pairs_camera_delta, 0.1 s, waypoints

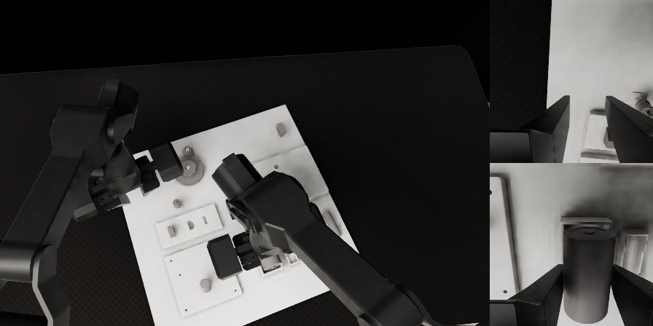R 37 152 729, 1 42 91, 93 -33 14, 30. L -194 59 748, 1 42 91, 89 -42 19, 25. Camera 779, 0 -42 -91

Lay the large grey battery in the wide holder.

R: position x=+0 y=+3 z=+6 rotation rx=-0.1 ry=+0.3 rz=+0.3 grip=-7 | L: rotation rx=+0.3 ry=+0.1 rz=-0.1 grip=+1
